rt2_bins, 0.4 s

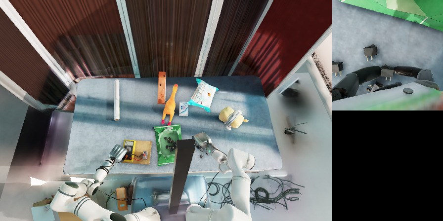R 437 -187 11, -13 30 -94, 93 37 0, 19, tips 5 97 110, -8 117 141, -16 79 91, -33 80 78, -49 78 65. L 376 281 40, -2 -28 -96, 92 -39 9, 0, tips -13 100 107, 5 104 142, 11 79 90, 26 80 78, 42 87 67. Camera 51 23 1303, 45 -2 -89, -5 -100 -1

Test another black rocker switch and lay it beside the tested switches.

0 128 128 135 128 128 128 175 127 127 130 128 131 129 128 128 128 128 128 128 128 128 128 128 128 128 128 128 128 255 128 128 128 128 128 128 128 128 128 128 128 128 128 128 128
